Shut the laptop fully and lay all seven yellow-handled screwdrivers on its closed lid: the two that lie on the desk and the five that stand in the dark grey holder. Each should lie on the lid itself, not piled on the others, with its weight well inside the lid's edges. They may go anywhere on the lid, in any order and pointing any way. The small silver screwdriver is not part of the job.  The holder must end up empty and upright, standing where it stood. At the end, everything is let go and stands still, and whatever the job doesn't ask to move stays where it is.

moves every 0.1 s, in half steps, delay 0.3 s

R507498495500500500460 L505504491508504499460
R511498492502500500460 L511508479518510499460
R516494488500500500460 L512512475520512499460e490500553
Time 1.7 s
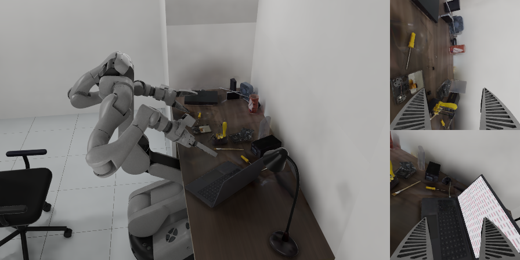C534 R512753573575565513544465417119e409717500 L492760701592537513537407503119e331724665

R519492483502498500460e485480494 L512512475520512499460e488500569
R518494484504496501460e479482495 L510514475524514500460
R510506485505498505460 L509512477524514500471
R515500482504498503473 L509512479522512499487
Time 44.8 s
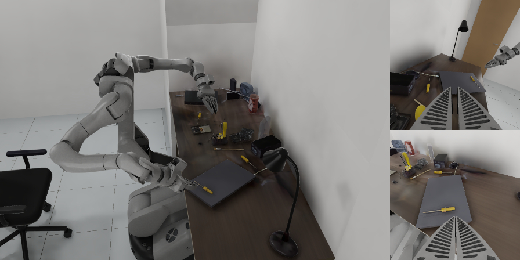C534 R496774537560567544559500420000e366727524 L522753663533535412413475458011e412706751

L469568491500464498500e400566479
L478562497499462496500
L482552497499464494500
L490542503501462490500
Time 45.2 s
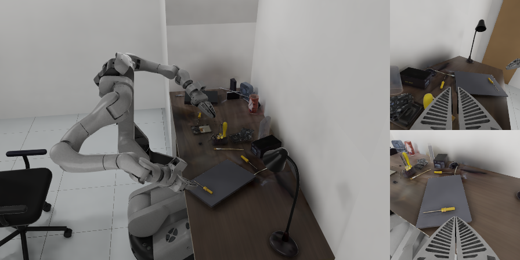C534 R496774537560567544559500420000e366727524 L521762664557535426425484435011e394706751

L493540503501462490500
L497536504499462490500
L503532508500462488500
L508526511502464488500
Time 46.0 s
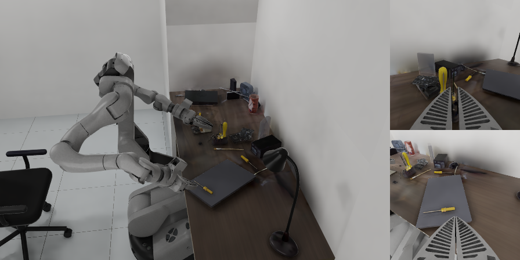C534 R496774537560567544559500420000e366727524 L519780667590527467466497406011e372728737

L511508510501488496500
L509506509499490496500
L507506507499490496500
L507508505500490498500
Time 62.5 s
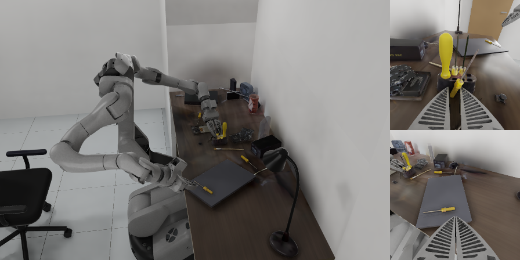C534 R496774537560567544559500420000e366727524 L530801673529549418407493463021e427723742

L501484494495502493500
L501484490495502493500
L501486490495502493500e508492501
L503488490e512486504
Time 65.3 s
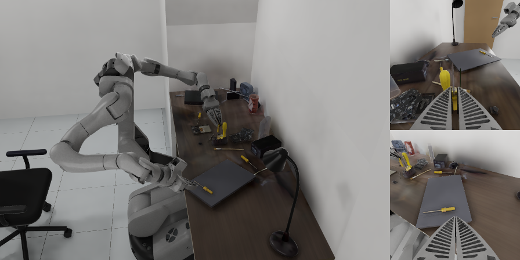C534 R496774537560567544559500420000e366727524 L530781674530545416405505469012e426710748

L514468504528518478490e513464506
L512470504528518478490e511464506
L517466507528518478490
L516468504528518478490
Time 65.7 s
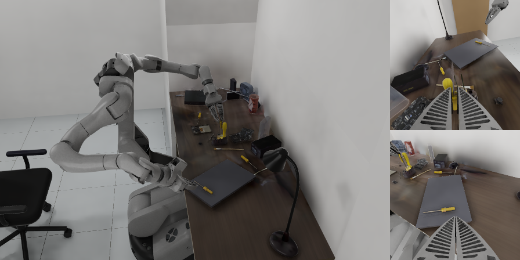C534 R496774537560567544559500420000e366727524 L532776673527555421404522483012e428705749

L512470502528518478490
L512470502528518478490
L514470502527518480490
L514468502527518480490
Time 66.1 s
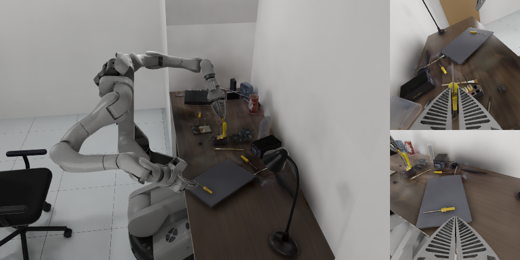C534 R496774537560567544559500420000e366727524 L535770674527565429407538500012e429700750

L514468500528518478490
L514468500528520478490e510468501
L512470502528520478490e512468500
L521460509528518476490
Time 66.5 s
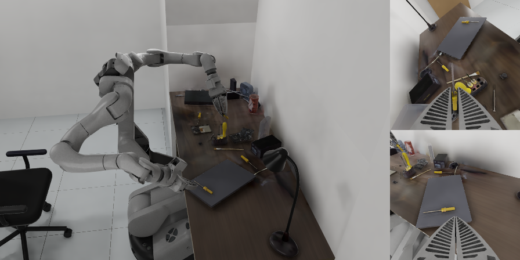C534 R496774537560567544559500420000e366727524 L537764674529573438414549518012e431696750

L513476506518510486490
L506492501507504495490
L503502505
L503504507
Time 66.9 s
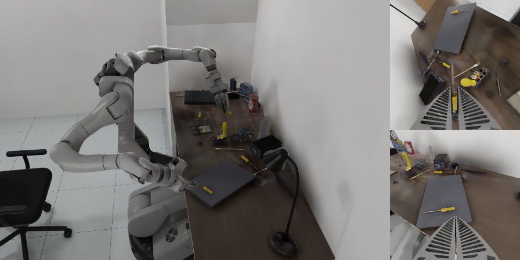C534 R496774537560567544559500420000e366727524 L539758674532579447425555536012e433692750

L503504507
L503504507
L501502504
hold
hold
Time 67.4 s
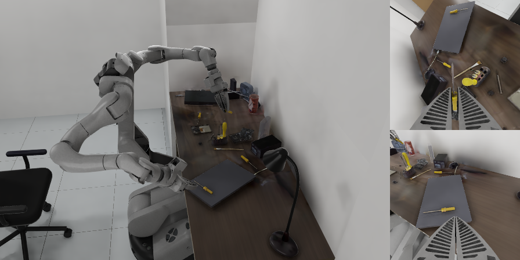C534 R496774537560567544559500420000e366727524 L539757674532579448426555538012e433691750

hold
L501504492e504502499
L509512469503508496490e521510493
L518520432503516492490e543518482
L524526394504526488490e565526469
L522528362507536483490e582528453
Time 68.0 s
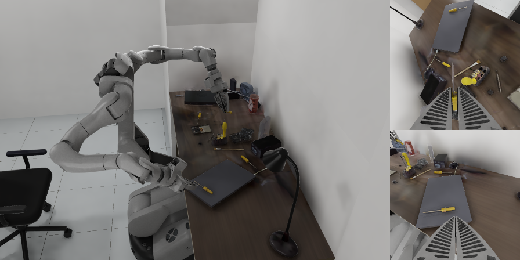C534 R496774537560567544559500420000e366727524 L540759673532580449426555539012e435692749

L515530328509544479490e596526437
L501532302511552477490e605520418
L485532286514560474490e609510401
L466534279519566468490e606500384
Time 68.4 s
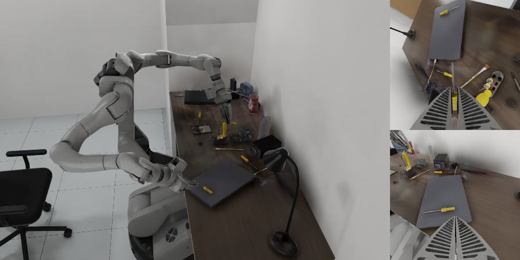C534 R496774537560567544559500420000e366727524 L543767652529580447441558556012e447697742

L445534282523570465490e596488368
L427536293526572463490e583478359
L420540316528574462490e568470354
L417542346530572460490e550464354
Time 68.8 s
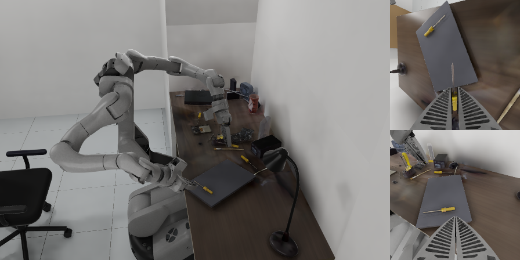C534 R496774537560567544559500420000e366727524 L538778612522583448481555581012e467699722

L423542376532568460490e533460359
L433538403530564462490e517462371
L448532428527556466490e504466387
L461526450524544471490e497470409
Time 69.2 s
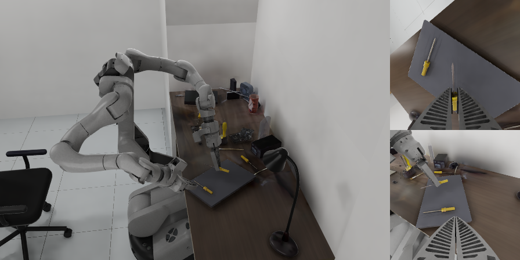C534 R496774537560567544559500420000e366727524 L523790580521588457537533587012e480694695

L475518466517534478490e494478430
L487508478510520487490e496486459
L496502489505508495490e497494481
L499498496
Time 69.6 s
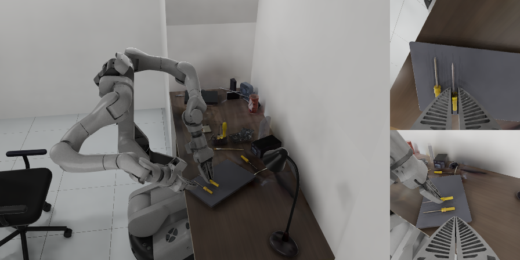C534 R496774537560567544559500420000e366727524 L513798569527590466571505571012e481688674

hold
hold
hold
L502498500500500500514
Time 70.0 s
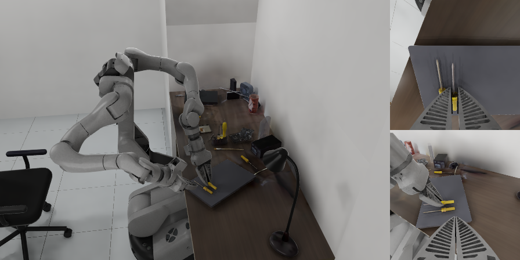C534 R496774537560567544559500420000e366727524 L512799567528590467575500566012e481687670

L502496500500500500512
L500490498498500500510
L500484498
L500476498
L498470500
L496478499493494505500
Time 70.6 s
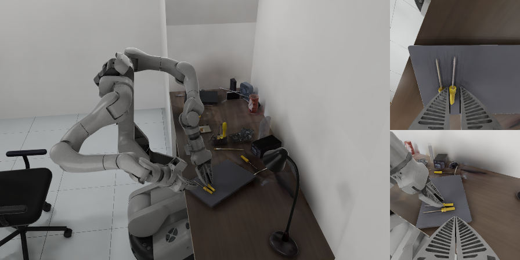C534 R496774537560567544559500420000e366727524 L512798567529590467575500566022e481686670

L500488500485488506500
L502492502475482508500
L506492503469478508500
L510490503469476508500
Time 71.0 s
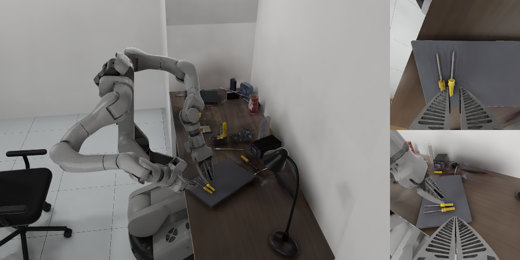C534 R496774537560567544559500420000e366727524 L513793566530589465574502567022e481686674

L508492503468478510500
L508490503466478509500
L509492505466476509500
L510492503467476507500
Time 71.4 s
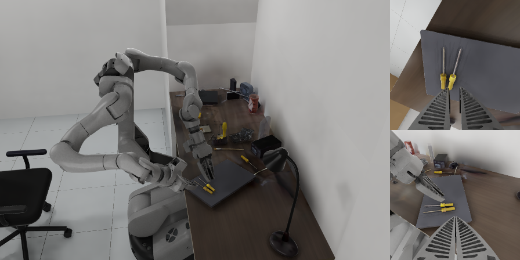C534 R496774537560567544559500420000e366727524 L514791566532582452563520575022e481694687

L510492503469476508500
L508490503468478510500
L508490503466478509500
L509490505467478507500
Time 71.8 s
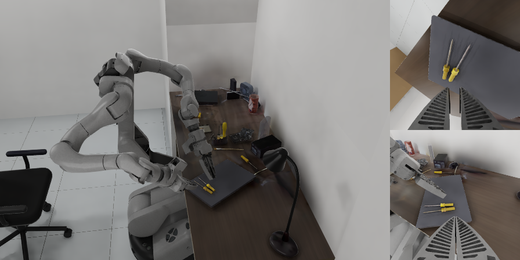C534 R496774537560567544559500420000e366727524 L517788567537571440550540577022e477705700

L507492505467476507500
L509490505468476510500
L507492505468478510500
L510490503467478507500
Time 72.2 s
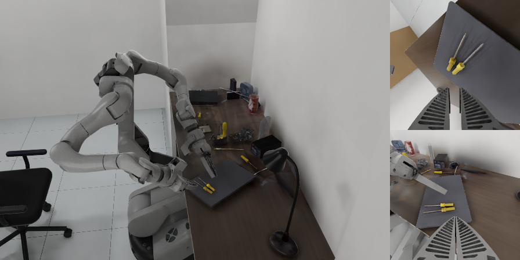C534 R496774537560567544559500420000e366727524 L519785567543558431537559572022e470716708

L507492505467478507500
L507492505469476508500
L509490505468476510500
L508490503466478509500
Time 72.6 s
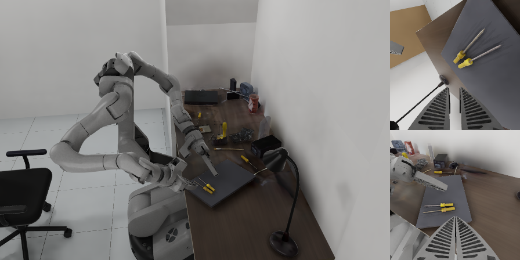C534 R496774537560567544559500420000e366727524 L521783568552544427523575562022e462726712

L510492503467478507500
L510494503469478508500
L510492503469478508500
L509492505468476510500
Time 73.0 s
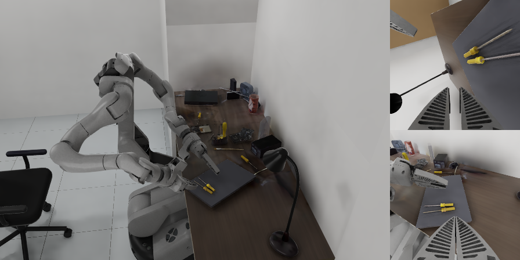C534 R496774537560567544559500420000e366727524 L523780568561530427511588545022e453737711

L507498505466476509500
L508500503466478511500
L508502503468478511500
L508498503468478510500
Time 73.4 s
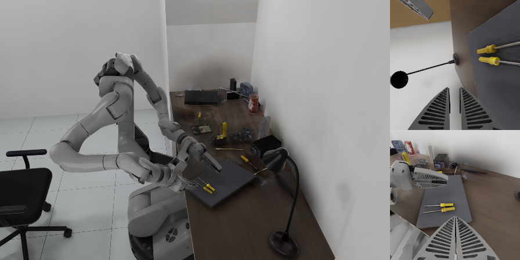C534 R496774537560567544559500420000e366727524 L526777569571516432502597526022e445746706

L506500503468478511500
L507500505466478511500
L508498503466476511500
L502506500481486507500
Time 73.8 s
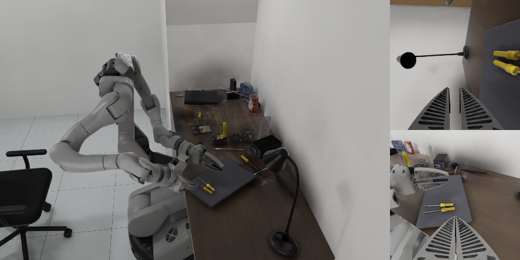C534 R496774537560567544559500420000e366727524 L528774570580506441495600503022e436754698

L498508498493496505500
L501510504
L502508502
L502508502
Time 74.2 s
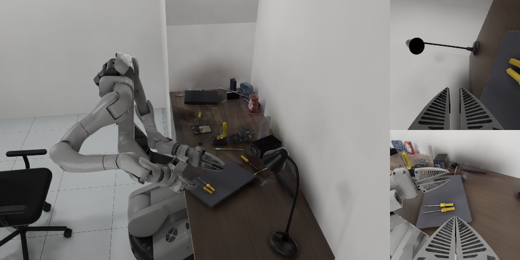C534 R496774537560567544559500420000e366727524 L529773570586499450492599486022e429759689

L502506502
L500504502
hold
hold
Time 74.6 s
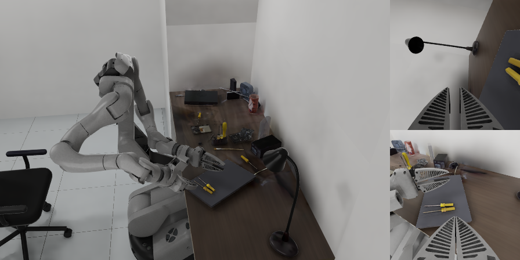C534 R496774537560567544559500420000e366727524 L529773570587500450491599485022e429759689

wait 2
L505492509
L510484518
L514480526
L518476531
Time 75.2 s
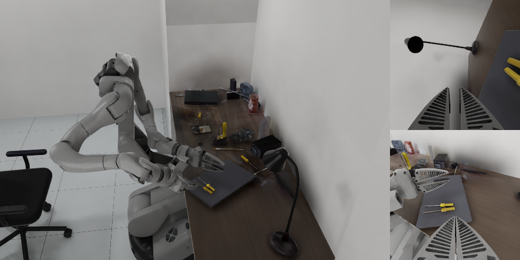C534 R496774537560567544559500420000e366727524 L529774571587500450491598485022e429759690

L517474533
L515474533
L509486520
L503496507
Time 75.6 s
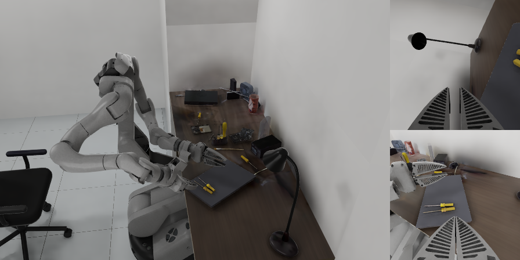C534 R496774537560567544559500420000e366727524 L532769576587500450491598485022e430758694

hold
hold
L500500500498500502500e498500498
L499502504493498505500e494502501
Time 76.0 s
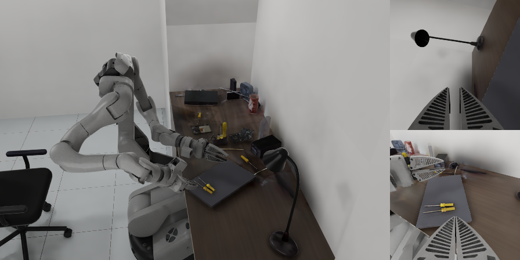C534 R496774537560567544559500420000e366727524 L534767579587500450491598485022e431757698

L498500512485498508500e485504504
L499500522476496511500e477508507
L498500530469494516500e468510510
L496500538465490519500e462510511
L497498548459488520500e456510512
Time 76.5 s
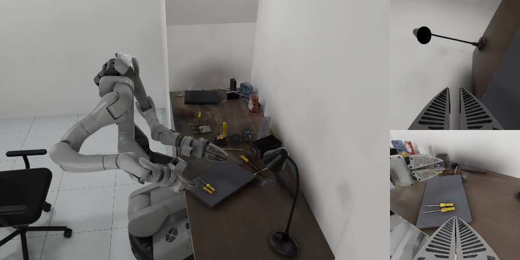C534 R496774537560567544559500420000e366727524 L534767581587500451487596477022e429757699

L499500563452484521500e451510515
L501502579450480521500e447508517
L501506593450476521500e443506518
L499512607448472523500e441504518
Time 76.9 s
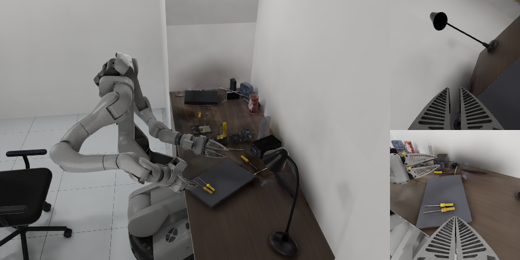C534 R496774537560567544559500420000e366727524 L535766590591500458477584451022e422759701

L495520617448468525500e441502518
L490530624450466523500e441500518
L483538627454464524500e441498518
L475548628456464524500e443496518
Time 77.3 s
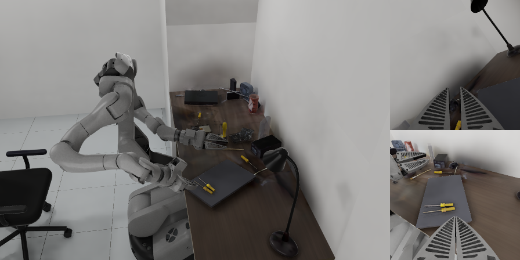C534 R496774537560567544559500420000e366727524 L536767611597502475478556420022e411760705

L468550623460464523500e445494516
L463556614467466521500e449492515
L459556599471468522500e456492514
L459552585475472519500e462492511
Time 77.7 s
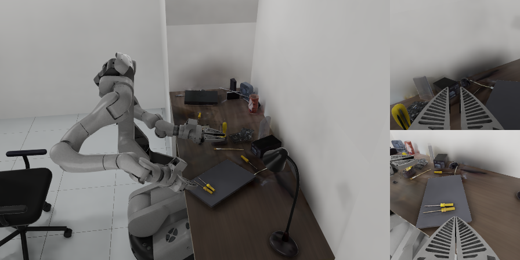C534 R496774537560567544559500420000e366727524 L533775637599514498495524403022e401759708

L462542567480478515500e468492510
L469534548486484512500e476494509
L480520529493490507500e487496504
L490508513e494498501
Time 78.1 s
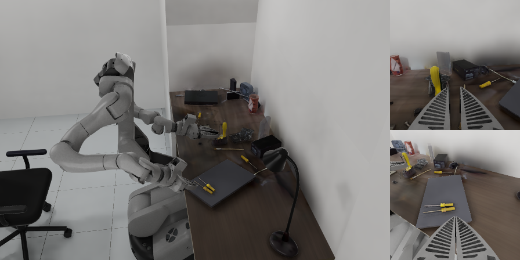C534 R496774537560567544559500420000e366727524 L526785656595529515514504401022e393758711

L497502504
L498502502
hold
hold
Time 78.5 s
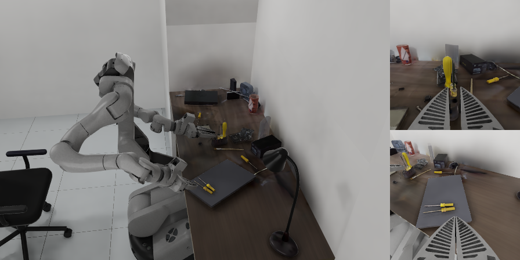C534 R496774537560567544559500420000e366727524 L523788661592534518520500402022e390757711

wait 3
L516510502e501504490
L547530509e506512473
L553536510e509514469
L529516506e505508480
L510500501
L506494503
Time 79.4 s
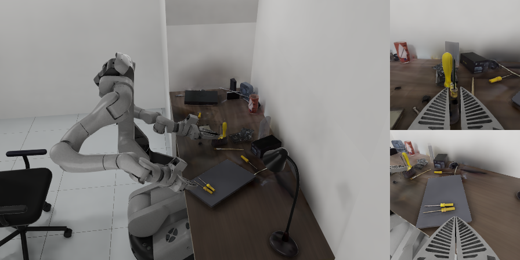C534 R496774537560567544559500420000e366727524 L528793662592535518520499402022e391758709

L506494503
L505494505
L503494505
L502496502
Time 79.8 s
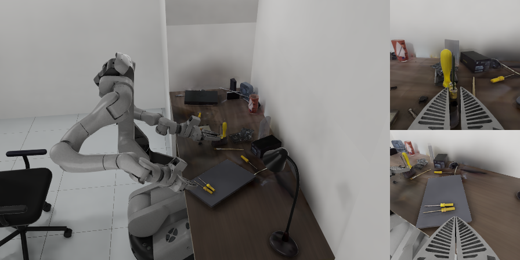C534 R496774537560567544559500420000e366727524 L530795662592535518520499402022e391759707

hold
hold
hold
L498500500
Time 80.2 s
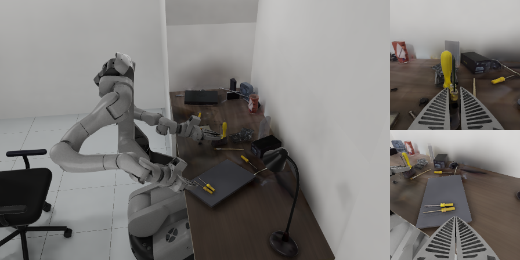C534 R496774537560567544559500420000e366727524 L531794663592534519520500402022e391759707

L496498499
Le480504483
Le482504483
L495504495
L498502498
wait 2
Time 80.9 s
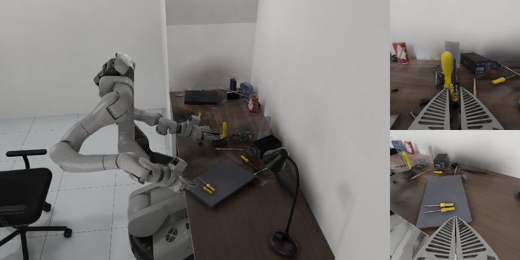C534 R496774537560567544559500420000e366727524 L530793663592534519520500402022e389759705

L498500498500500500478
L498498498500500500478
L498492498500500500489e479504477
L500484500500500500489e474504472
L498482500498500502489
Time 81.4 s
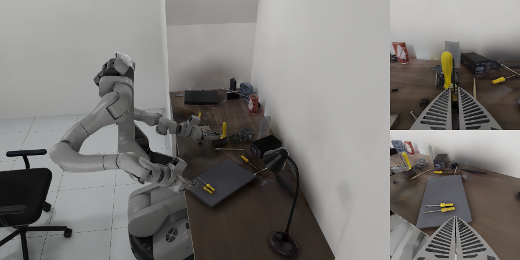C534 R496774537560567544559500420000e366727524 L530793663592534519520500402012e389760704

L500478500
L500476502
L500478502e481504475
L500478502e480504469
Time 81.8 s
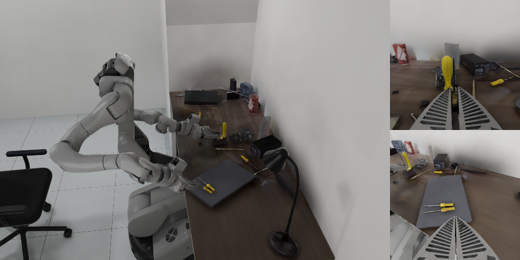C534 R496774537560567544559500420000e366727524 L530790662592534518520500402012e386760701

L498478500
L500472502
L501468504
L502476502504508499490e491496505
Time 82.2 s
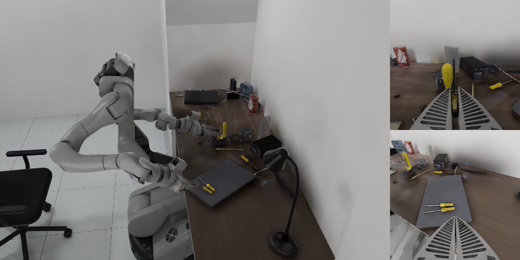C534 R496774537560567544559500420000e366727524 L530786662592534518519500402012e384761698

L504484501506516499490e488490529
L499490496510528499490
L499488490512536502490
L496490485512538502490
